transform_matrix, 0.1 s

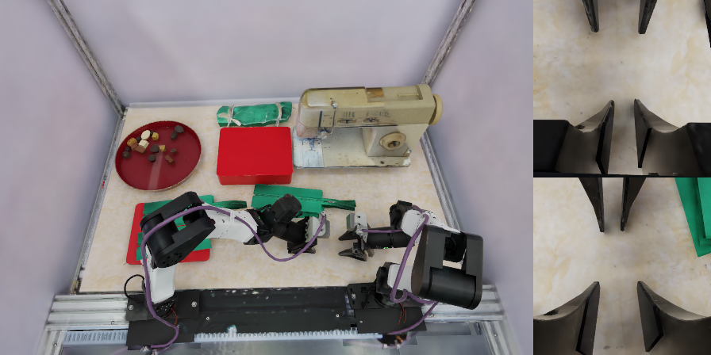R 138 -208 35, 13 88 -46, 99 -15 -1, 41. L 145 -125 19, -15 -81 -56, -99 15 5, 22. Camera -168 6 954, 51 0 -86, -4 -100 -2
right matrix: 0.073 0.989 0.131 0.138 0.452 -0.150 0.879 -0.208 0.889 -0.005 -0.458 0.035; gripper: 0.041
left matrix: -0.044 -0.988 -0.151 0.145 -0.560 0.149 -0.815 -0.125 0.827 0.049 -0.559 0.019; gripper: 0.022

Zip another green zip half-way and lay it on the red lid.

right matrix: 0.074 0.989 0.130 0.138 0.452 -0.150 0.879 -0.208 0.889 -0.006 -0.458 0.035; gripper: 0.042
left matrix: -0.062 -0.990 -0.126 0.150 -0.507 0.140 -0.850 -0.138 0.860 0.011 -0.511 0.032
